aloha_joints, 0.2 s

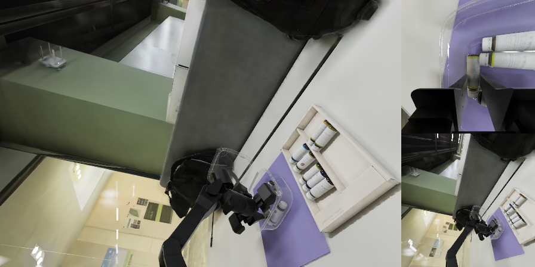R joints 9 156 128 -50 -22 -4, 532 150 24, 12 39 -91, 29 -89 -35, 20. Camera 195 -382 390, 78 61 -13, 5 -28 -96
[0.159, 2.730, 2.229, -0.871, -0.378, -0.074, 0.23]

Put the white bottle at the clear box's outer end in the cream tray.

[0.159, 2.724, 2.234, -0.881, -0.378, -0.074, 0.15]
